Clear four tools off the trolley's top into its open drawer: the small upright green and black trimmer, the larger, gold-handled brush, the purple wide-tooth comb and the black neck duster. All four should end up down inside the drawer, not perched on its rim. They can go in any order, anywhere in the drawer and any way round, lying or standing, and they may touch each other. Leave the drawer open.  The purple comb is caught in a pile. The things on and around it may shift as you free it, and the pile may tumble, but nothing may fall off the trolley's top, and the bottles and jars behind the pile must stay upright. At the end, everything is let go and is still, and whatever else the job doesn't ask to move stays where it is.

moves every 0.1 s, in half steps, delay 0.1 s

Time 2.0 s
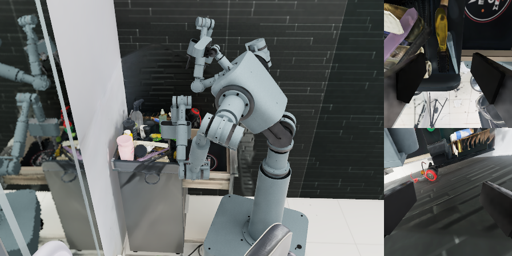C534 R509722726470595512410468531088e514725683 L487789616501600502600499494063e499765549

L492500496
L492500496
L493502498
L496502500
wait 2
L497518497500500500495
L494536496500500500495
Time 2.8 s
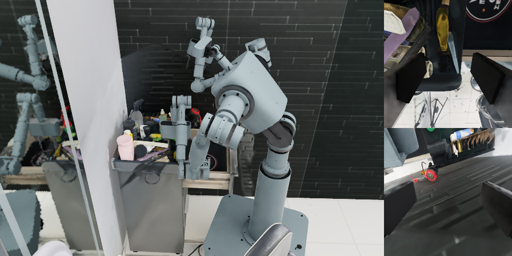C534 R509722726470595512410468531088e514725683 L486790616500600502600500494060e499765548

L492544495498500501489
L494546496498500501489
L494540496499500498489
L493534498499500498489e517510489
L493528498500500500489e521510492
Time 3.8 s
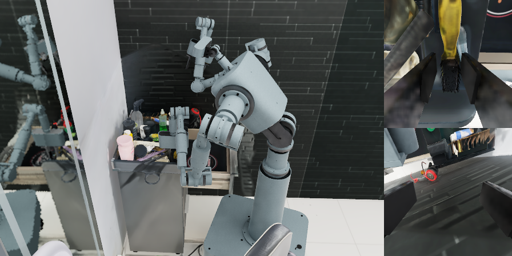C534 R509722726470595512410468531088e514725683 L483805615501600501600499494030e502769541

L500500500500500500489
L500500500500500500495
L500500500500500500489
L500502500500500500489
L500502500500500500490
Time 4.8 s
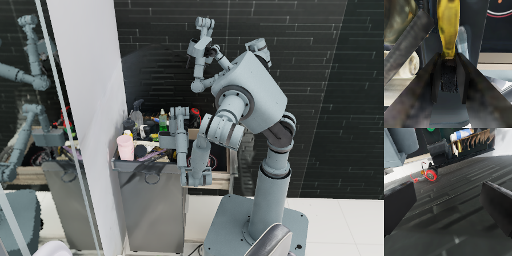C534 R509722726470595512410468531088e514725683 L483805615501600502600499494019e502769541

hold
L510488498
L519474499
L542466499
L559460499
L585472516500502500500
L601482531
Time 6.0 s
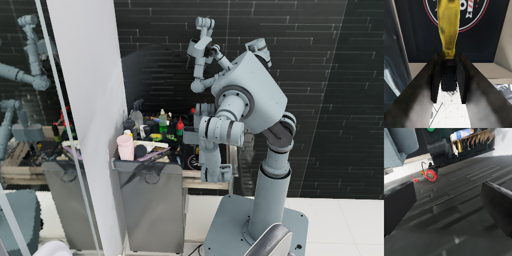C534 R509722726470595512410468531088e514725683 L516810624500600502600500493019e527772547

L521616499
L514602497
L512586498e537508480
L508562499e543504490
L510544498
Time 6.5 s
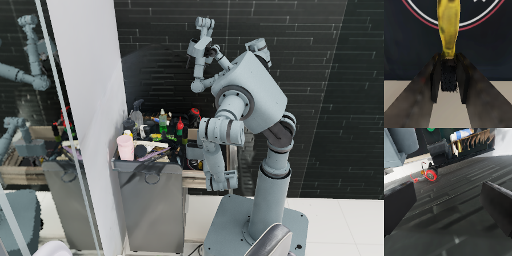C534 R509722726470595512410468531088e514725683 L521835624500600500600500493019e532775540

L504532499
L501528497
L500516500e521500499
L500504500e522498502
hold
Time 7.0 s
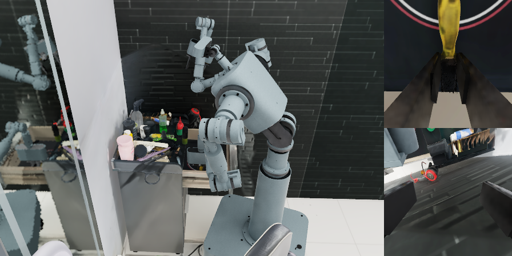C534 R509722726470595512410468531088e514725683 L520840625500600501600500493019e536775539

hold
hold
hold
L500500500500500500514
L500500500502500499514
L500500500502500499505
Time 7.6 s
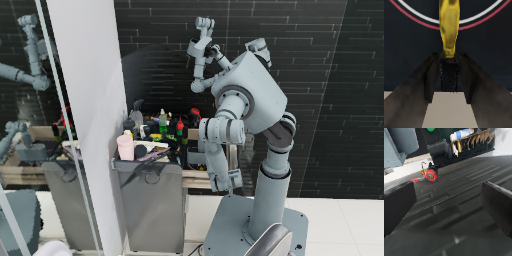C534 R509722726470595512410468531088e514725683 L520840625500600501600500493033e537775540

hold
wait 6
L500478500
L500454500
L496420506502504499500
L491396510505506496500
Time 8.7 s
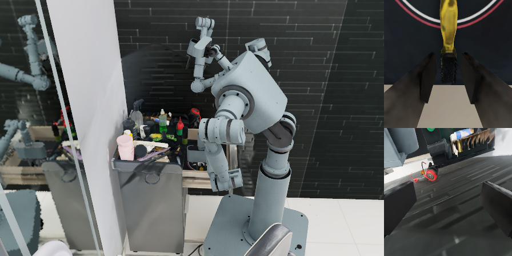C534 R509722726470595512410468531088e514725683 L521831623501600500600499492033e536775541

L479382518512512493505e490490529
L470378524518518491505e475490531
L462380529522518490506
L455384534522518490500
L437398544518510498506
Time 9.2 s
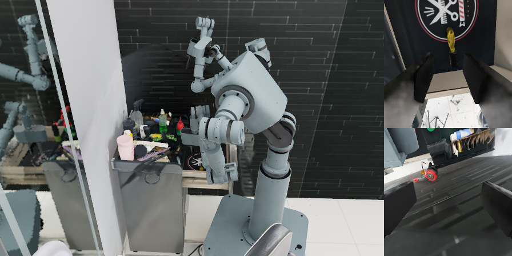C534 R509722726470595512410468531088e514725683 L513801629511598515597493476042e528771550

L421412552516500503505e409470542
L405438561510484511506e399468533
L390462566506472521505
L390478566502470523506
L392486565501470521500e424456530
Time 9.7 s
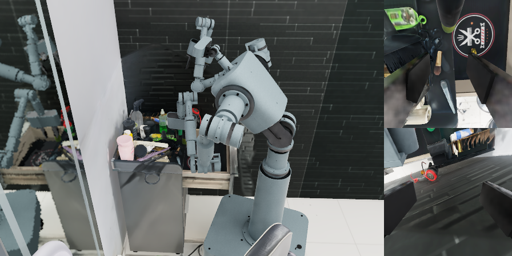C534 R509722726470595512410468531088e514725683 L489786645496597524599506491054e509762560

L395488562502472518505
L403488559502474518500
L427490544501480515500
L451492529500488511500
L475496513500494504500
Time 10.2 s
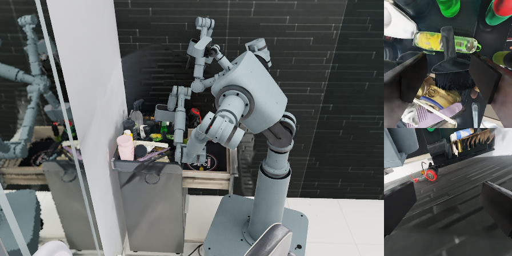C534 R509722726470595512410468531088e514725683 L467784659478595522597520512058e495753565

L492498503
hold
hold
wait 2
L500520506500496500495
L500540511500490500495
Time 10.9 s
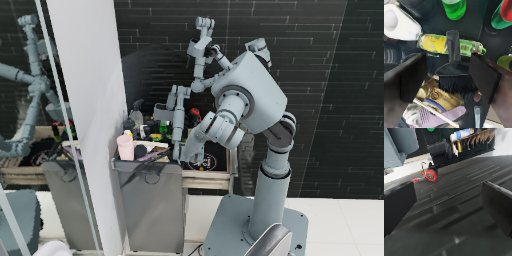C534 R509722726470595512410468531088e514725683 L466785660478595522597520514056e493752566

L499546509500490500489
L499544509500492500489
L500538506500494500493
L500530506
L500522504
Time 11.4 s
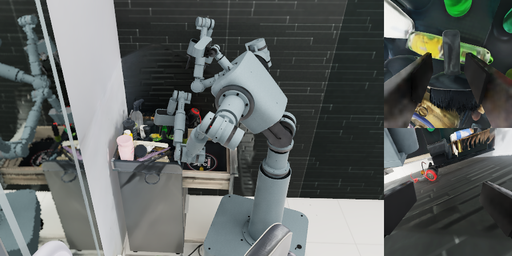C534 R509722726470595512410468531088e514725683 L466795662476595521596520520043e494753566

L499516503
L500508500500500500495
L499502498500500500495
L500500500500500500489
L500500500500500500489
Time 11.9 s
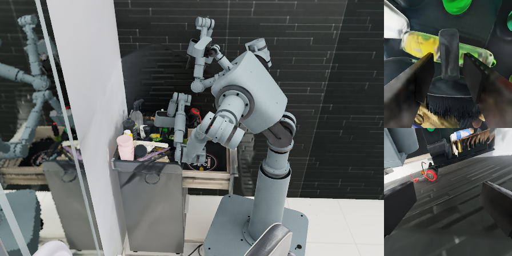C534 R509722726470595512410468531088e514725683 L466797663476595521596520520034e495753566

L500500500500500500489
L500500500500500500489
L500500500500500500489
L500500500500500500489
L500500500500500500489
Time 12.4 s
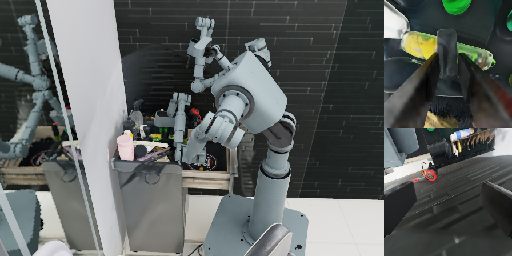C534 R509722726470595512410468531088e514725683 L466797663476595521596520520024e495753566

L500500500500500500489
L500500500500500500495
L500500500500500500495
L500500500500500500495
L500500500500500500505
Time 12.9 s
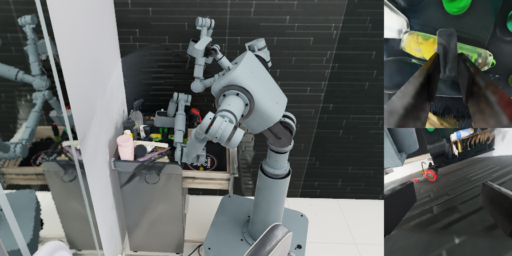C534 R509722726470595512410468531088e514725683 L466797663476595521596520520023e495753565

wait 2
L507490512505502502500
L513480525511504502500
L519476529516504503500
L519474529516502503500
L536468510511506496500
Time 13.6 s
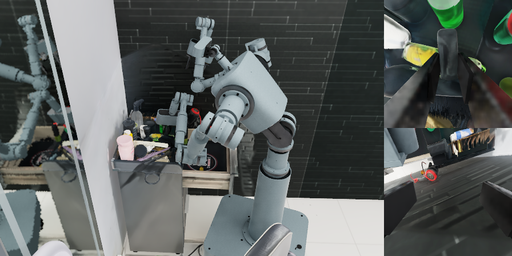C534 R509722726470595512410468531088e514725683 L469793668475592530596520520023e497755564

L550462492509510490500e536520493
L574454481512514485500e545528490
L595450475511516479500
L609468490511518479500
L617490504513520478500
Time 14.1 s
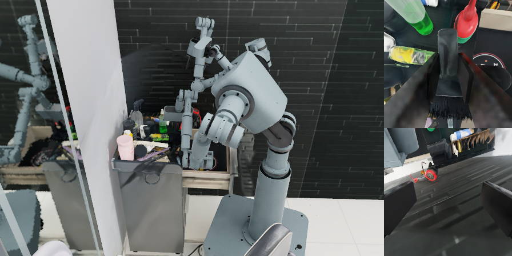C534 R509722726470595512410468531088e514725683 L489782664492591541600505508024e506761561

L618518514513520478500
L610538521511520479500
L591570515504514494500
L571590512502506510500e545526466
L550610503497502520500e591530469
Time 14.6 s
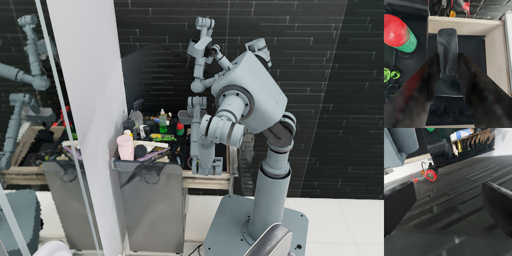C534 R509722726470595512410468531088e514725683 L515794670506587549600497493024e519767555

L534616500496500525500
L533612498496500523500
L531608497495500521500
L523584500497500516500
L514562497498500511500
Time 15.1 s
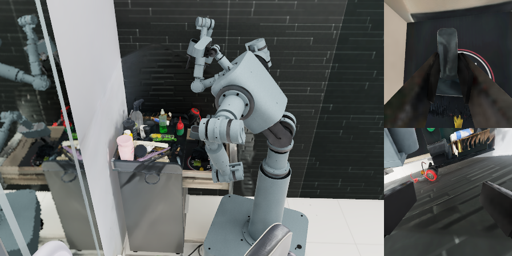C534 R509722726470595512410468531088e514725683 L522823669488588546598518493024e540772549

L508544499
L504534500e529498498
L502532499e532496499
L505534496
L501530497
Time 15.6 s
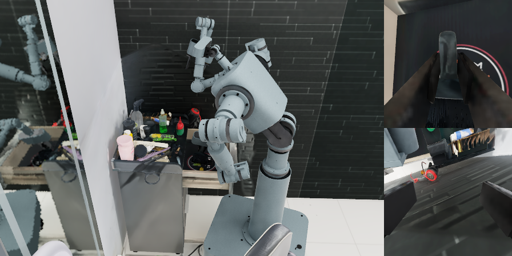C534 R509722726470595512410468531088e514725683 L522831671485587547598521493023e546772548

L500528500
L499518498
L499506498
hold
hold
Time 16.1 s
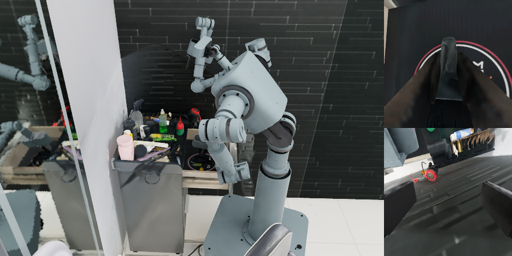C534 R509722726470595512410468531088e514725683 L522834670485587546598520493022e546772547

L500500500500500500520
L500500500500500500520
L500500500500500500508
hold
hold
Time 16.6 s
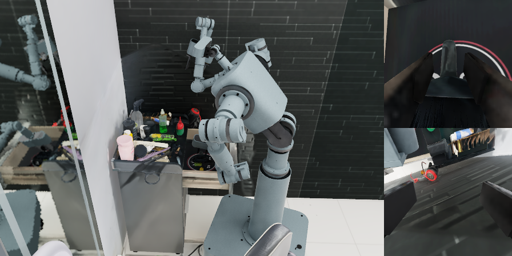C534 R509722726470595512410468531088e514725683 L522834670485587546598520493042e546772548

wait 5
L501478497
L502456495
L499424492499504496500
L496402489497506492500
L486384490494514485500
L476380487490522478500
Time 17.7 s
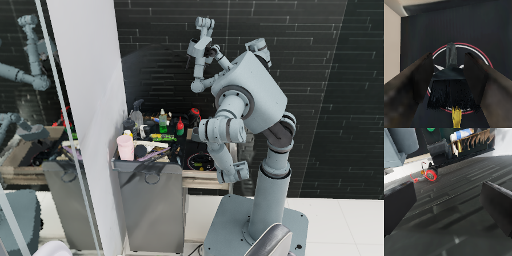C534 R509722726470595512410468531088e514725683 L523816666495590542598512487042e538770551

L460376489489524476500
L456378484488524474500
L439394473487528481500
L427410463485530488500
L416438450483534506500
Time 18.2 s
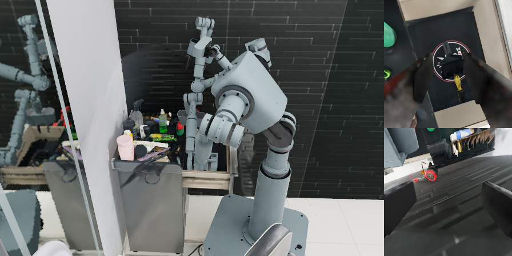C534 R509722726470595512410468531088e514725683 L511787659523593528592489462042e505760561

L406462441482540521500
L402484432484540525500
L397494429486538524500e455482487
L403500429485534523500e472492487
L415498437486532520500
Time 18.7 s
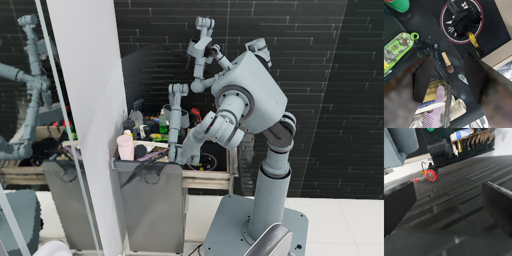C534 R509722726470595512410468531088e514725683 L486783641509599507573498432042e487751562

L436500453488524515500
L454500468493514511500e500504496
L477500485498508505500e518510504
hold
hold
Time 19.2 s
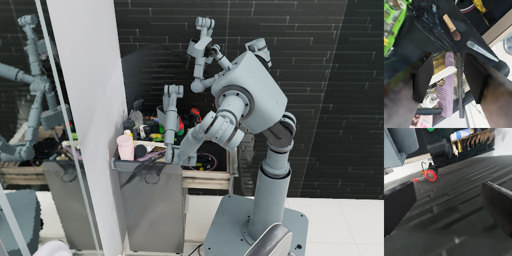C534 R509722726470595512410468531088e514725683 L476783633501600501564500423042e485751560

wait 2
L511512507
L519526512
L519536510500498500494e540520509
L511540507498498501494e544524505
L507540502499500498495
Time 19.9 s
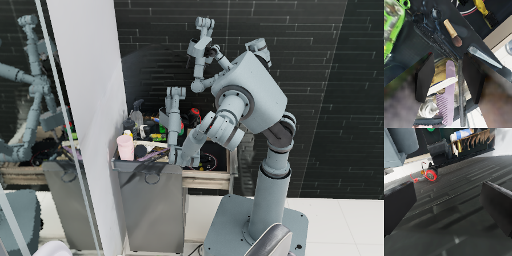C534 R509722726470595512410468531088e514725683 L479790635500600501564500424037e489754560

L499538496
L491530488
L486522486e516514490
L484514485e517512494
L486510484
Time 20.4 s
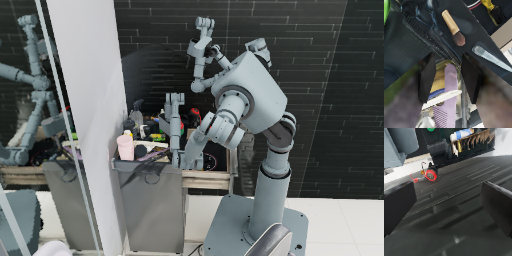C534 R509722726470595512410468531088e514725683 L476796634500600501564501423035e492757557

L484508485
L484510487
L490510491
L493508494
L497506497500500500494e511504502
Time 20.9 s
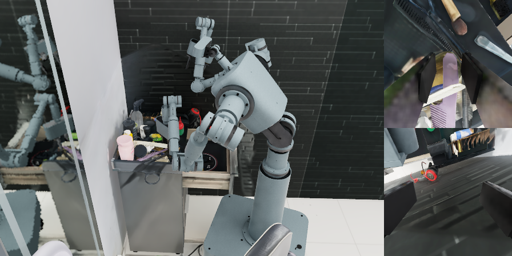C534 R509722726470595512410468531088e514725683 L473799631501600501564500424035e492759555

L499502498500500500494e512504504
L503500501500498500487
L500500500500500500494
L500500500500500500487
L500500500500500500494
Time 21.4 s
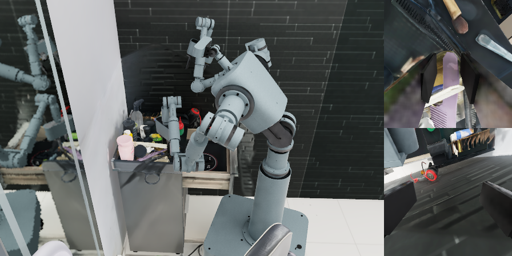C534 R509722726470595512410468531088e514725683 L473799631500600501564501423032e493759555

L500500500500500500487
L500500500500500500494
L500500500500500500494
L500500500500500500494
L500500500500500500504
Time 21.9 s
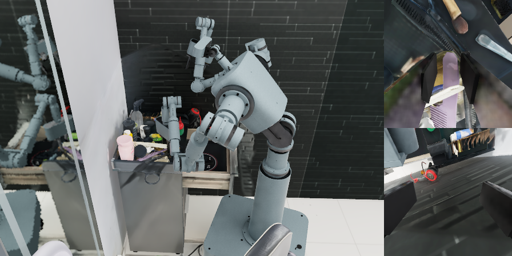C534 R509722726470595512410468531088e514725683 L473799631500600501564501423031e493759555

hold
hold
L500500500500500500514
L500500500500500500506
hold
hold
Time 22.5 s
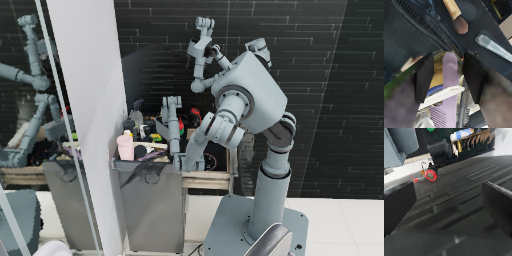C534 R509722726470595512410468531088e514725683 L473799631501600501564500423038e493759555

hold
hold
hold
L492498495
L485496488
L482494485
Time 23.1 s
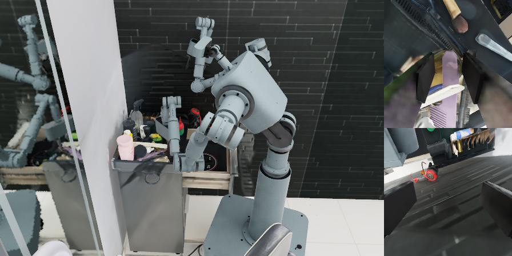C534 R509722726470595512410468531088e514725683 L472799630501600501564500423038e493759554

L482494485
L497500497
L512504508
L516504513
L519504516
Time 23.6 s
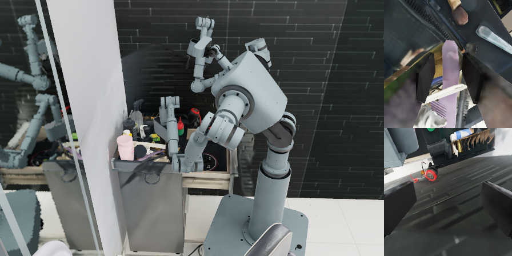C534 R509722726470595512410468531088e514725683 L471798629500600501564501423038e492759554

L512504510
L505502502
hold
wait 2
L500500500500498500494
L500500500500498500494
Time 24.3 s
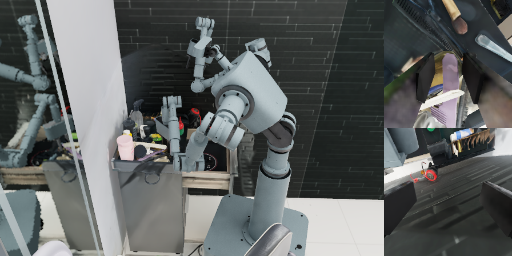C534 R509722726470595512410468531088e514725683 L473799631501600501565501424034e493759555

L500500500500500500487
L500500500500500500487
L500500500500500500487
L498500501500500500488
L500500500500500500489
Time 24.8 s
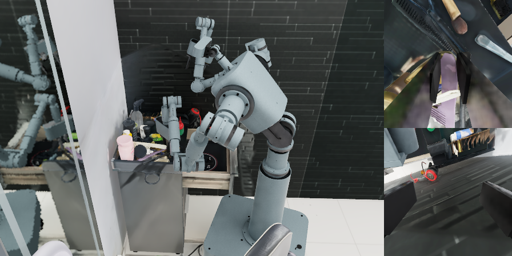C534 R509722726470595512410468531088e514725683 L473799630501600501565500424020e493759555

L500500500500500500494
L500500500500500500494
L500500500500500500494
L500500500500500500504
hold
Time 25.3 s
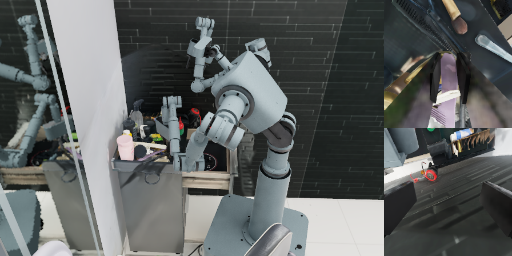C534 R509722726470595512410468531088e514725683 L473799630501600501565500424020e494759555

hold
L509496495497500503500
L517492489496500506500
L521490488494500507500
L521490488494500507500
L524490489496500506500
L525492487496500506500e528510507
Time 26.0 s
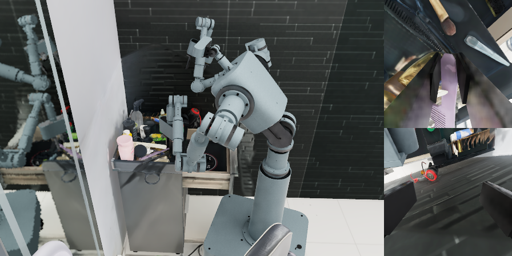C534 R509722726470595512410468531088e514725683 L478797627495600496565500424020e496760556

L531492484e533512503
L536492482498500501500
L535494481496500501500
L535494481
L537488480
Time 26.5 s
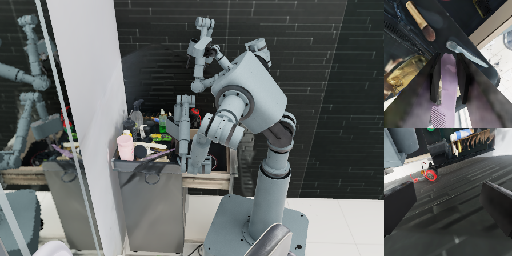C534 R509722726470595512410468531088e514725683 L486794622493599493565499424020e503763555

L539484479504502499500
L536482482505502496500
L532482484504500494500e528512496
L518488491
L508496497
